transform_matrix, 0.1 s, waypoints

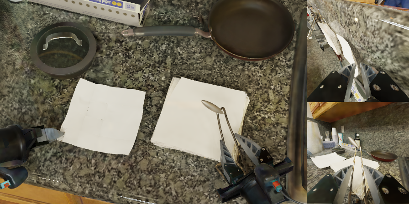R 497 -132 102, 84 53 -13, 54 -84 4, 27. L 491 218 35, 56 -63 -54, -2 64 -77, 9. Camera 88 -44 920, 50 8 -86, 15 -99 0
right matrix: 0.087 0.541 0.837 0.497 0.104 -0.840 0.532 -0.132 0.991 0.040 -0.129 0.102; gripper: 0.027
left matrix: -0.829 -0.024 0.558 0.491 -0.441 0.640 -0.629 0.218 -0.343 -0.768 -0.542 0.035; gripper: 0.009

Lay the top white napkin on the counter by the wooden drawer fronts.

right matrix: 0.135 0.542 0.829 0.500 0.128 -0.840 0.528 -0.133 0.982 0.035 -0.183 0.098; gripper: 0.022
left matrix: -0.831 -0.024 0.556 0.490 -0.440 0.639 -0.630 0.218 -0.341 -0.768 -0.541 0.035; gripper: 0.030
